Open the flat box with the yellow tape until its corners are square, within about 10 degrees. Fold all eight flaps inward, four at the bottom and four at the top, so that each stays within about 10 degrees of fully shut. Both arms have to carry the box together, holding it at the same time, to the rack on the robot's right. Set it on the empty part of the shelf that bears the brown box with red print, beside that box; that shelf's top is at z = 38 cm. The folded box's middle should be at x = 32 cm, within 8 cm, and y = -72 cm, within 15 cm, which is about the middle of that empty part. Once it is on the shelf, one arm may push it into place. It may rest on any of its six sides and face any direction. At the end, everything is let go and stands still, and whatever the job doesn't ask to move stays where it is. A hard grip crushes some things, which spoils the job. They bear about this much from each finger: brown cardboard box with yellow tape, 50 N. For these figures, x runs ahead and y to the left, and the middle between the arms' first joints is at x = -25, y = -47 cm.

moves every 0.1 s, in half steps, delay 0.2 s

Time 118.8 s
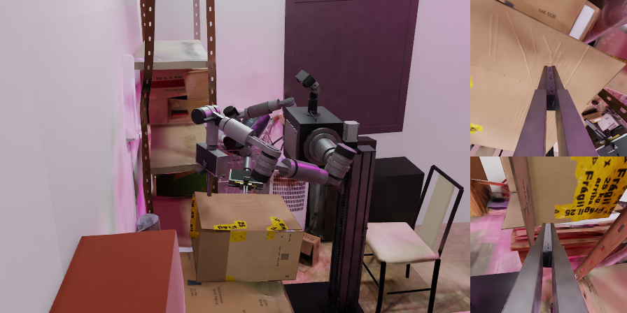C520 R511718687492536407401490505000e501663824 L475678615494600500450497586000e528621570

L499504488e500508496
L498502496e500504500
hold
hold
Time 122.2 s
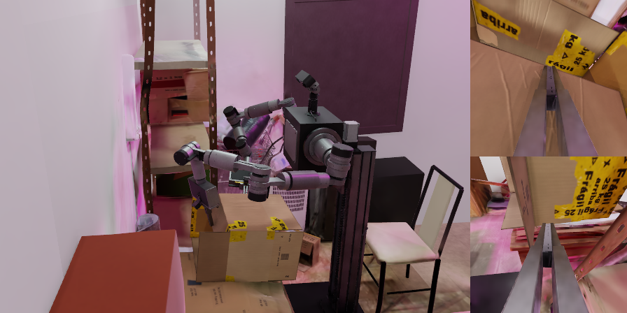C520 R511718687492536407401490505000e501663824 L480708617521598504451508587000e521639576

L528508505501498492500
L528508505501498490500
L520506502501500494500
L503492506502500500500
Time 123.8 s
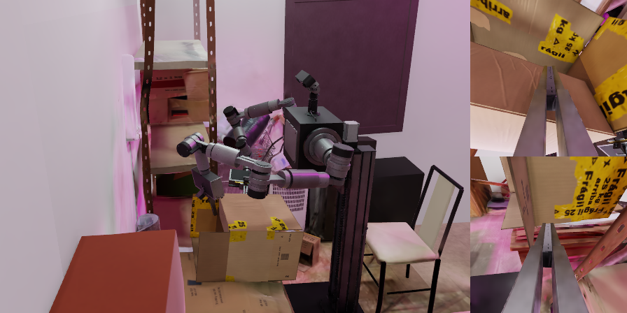C520 R511718687492536407401490505000e501663824 L480698624517598510448500585000e522635576

L487476513503498506500
L486478515503498506500
L493486509
L493488511502500502500
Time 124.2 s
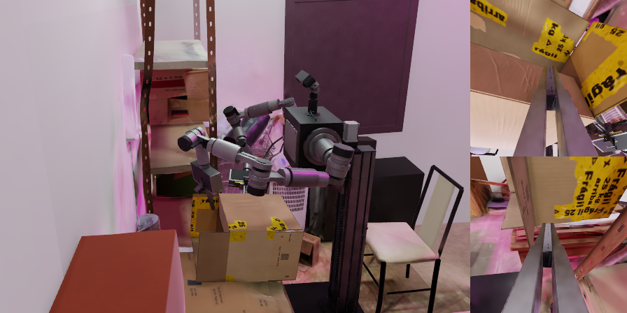C520 R511718687492536407401490505000e501663824 L478694626513598512447496585000e522633576

L488486517502498504500
L488482519501498506500
L488482519503498506500
L488482521504498504500
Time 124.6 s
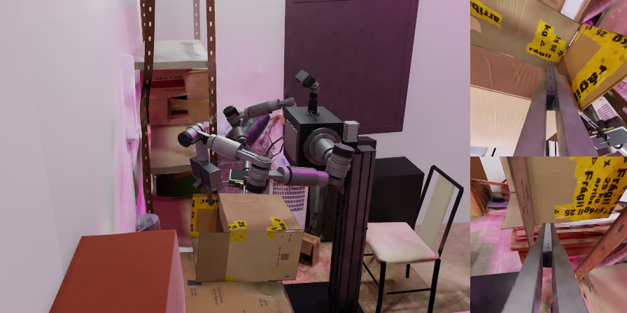C520 R511718687492536407401490505000e501663824 L476690630509599514446493584000e521631578

L488482521504498504500
L490486517
L490490519502500504500
L490490523504498504500
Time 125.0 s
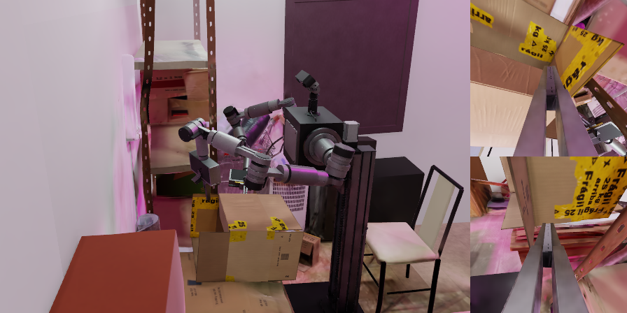C520 R511718687492536407401490505000e501663824 L474687634506599516445490583000e521630580

L489490525
L489492525504498502500
L489492527504498504500
L489492525
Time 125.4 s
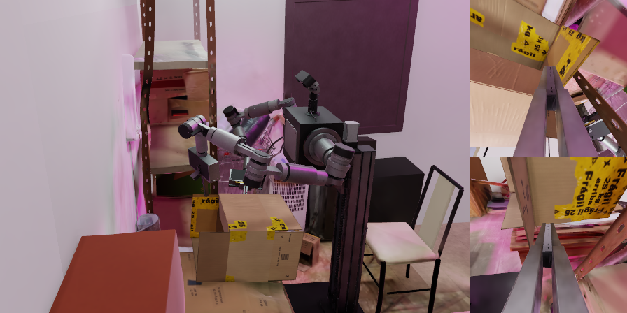C520 R511718687492536407401490505000e501663824 L472686638504598518445487582000e520629582

L490492523502498502500
L495494513
L495496512502500502500
L492496515
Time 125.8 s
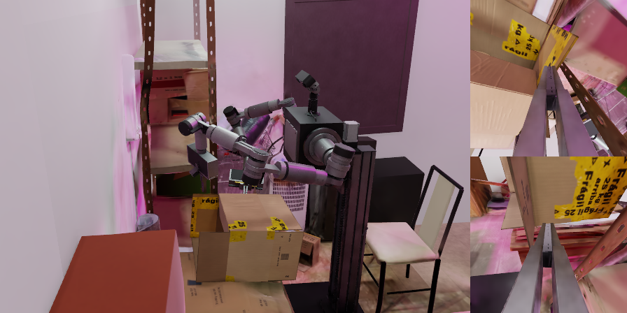C520 R511718687492536407401490505000e501663824 L470684643501598520444485581000e519628585

L494496517502498502500
L494496515
L495498513502498500500
L495498513
